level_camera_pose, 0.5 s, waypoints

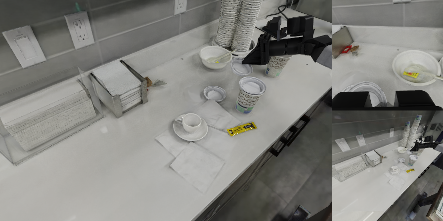R 322 475 702, -83 38 41, 49 14 86, 7. Camera 592, 1 74 68, 100 -2 0
R581619426417538541549514586007

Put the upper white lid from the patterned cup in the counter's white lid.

R574630423407529522527515595001
